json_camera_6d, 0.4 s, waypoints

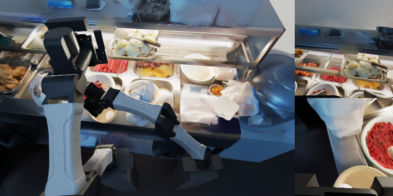R -276 76 848, -63 21 75, 44 -70 56, 33. L -189 -161 555, -3 -70 71, 100 -6 -1, 74. Camera 842, -2 -55 -83
{"right": {"position": [-0.276, 0.076, 0.848], "rotation": [-0.640, -0.683, -0.353, 0.437, -0.701, 0.564], "gripper": 0.033}, "left": {"position": [-0.189, -0.161, 0.555], "rotation": [-0.053, -0.711, -0.701, 0.998, -0.061, -0.013], "gripper": 0.074}}

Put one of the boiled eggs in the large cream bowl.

{"right": {"position": [-0.290, 0.054, 0.815], "rotation": [-0.569, -0.695, -0.439, 0.421, -0.705, 0.571], "gripper": 0.028}, "left": {"position": [-0.189, -0.161, 0.555], "rotation": [-0.054, -0.719, -0.693, 0.998, -0.061, -0.014], "gripper": 0.074}}
